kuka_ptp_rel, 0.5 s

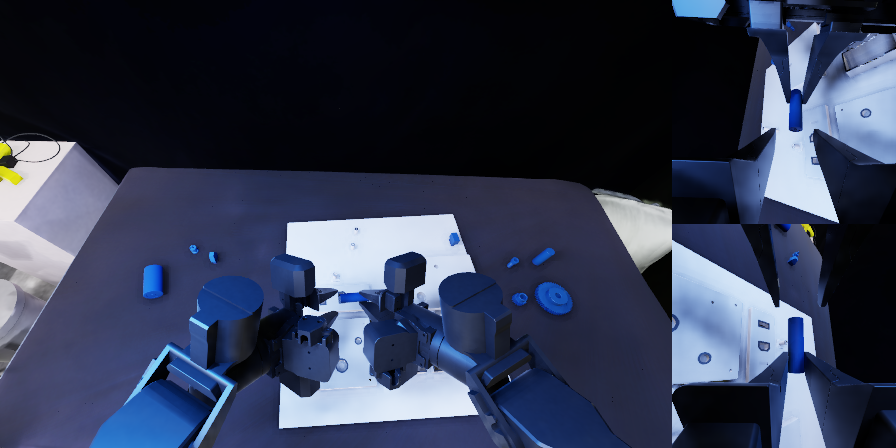R joints 27 85 38 14 -18 -71, 334 -20 104, 56 64 -53, 69 0 73, 11. L joints -26 79 36 8 19 70, 322 36 121, 57 -63 -52, -69 -3 -72, 34. Camera 186 22 548, 55 2 -84, 1 -100 -1

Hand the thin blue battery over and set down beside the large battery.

R: GRIP(0.0)
L: PTP_REL {A1 -0.34, A2 0.47, A3 0.26, A4 0.19, A5 0.24, A6 0.65}
L: GRIP(33.0)
